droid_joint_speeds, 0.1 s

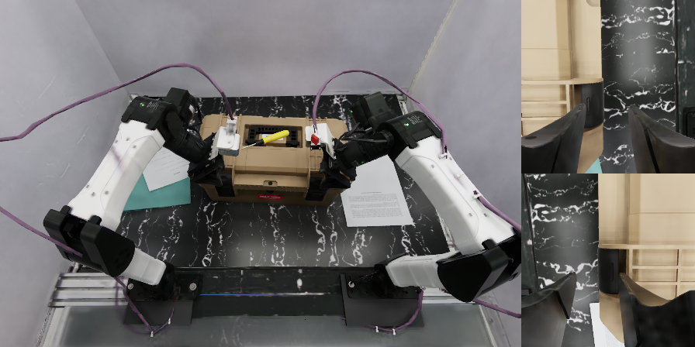R joints 23 78 82 -72 -39 -54, 222 -124 242, 4 69 -73, 100 -7 -2, 41. L joints -18 88 92 -85 43 72, 231 132 243, -8 -69 -72, -100 8 4, 40. Camera -121 24 846, 51 1 -86, -1 -100 -2

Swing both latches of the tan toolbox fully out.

[0.00, 0.00, 0.00, 0.00, 0.00, 0.00, 0.56, -0.02, 0.00, 0.00, 0.02, -0.01, -0.01, 0.56]
